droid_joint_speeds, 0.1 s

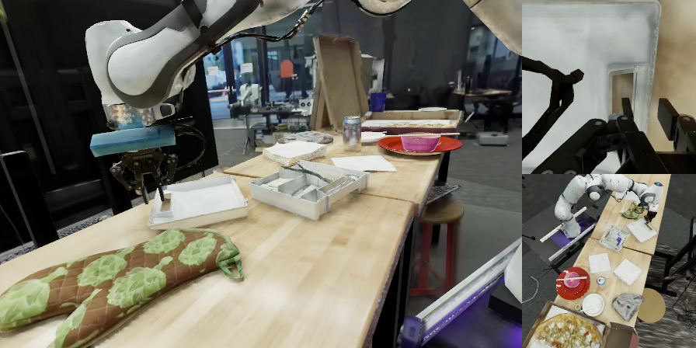R joints 37 41 11 -77 -17 119 69, 551 503 53, 11 -5 -99, 30 96 -2, 31. Camera -75 581 276, 82 -47 -32, -52 -85 -9

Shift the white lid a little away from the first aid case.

[-0.01, 0.09, -0.01, 0.01, -0.02, 0.09, 0.01, 0.64]
